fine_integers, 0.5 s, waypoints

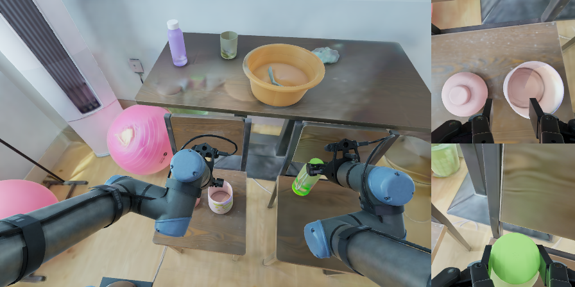R 473 -311 261, 61 13 -78, 21 -98 0, 48. L 395 80 225, 31 -4 -95, -15 -99 0, 40. Camera 74 -9 923, 58 8 -81, 9 -100 -4
47269,-31097,26140,-28795,-3040,-10179,4791,39504,8001,22536,30758,-2262,4898,3996

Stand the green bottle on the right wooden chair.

39876,-39904,21091,-29029,-2082,-10449,824,39523,7998,22545,30761,-2256,4895,3933
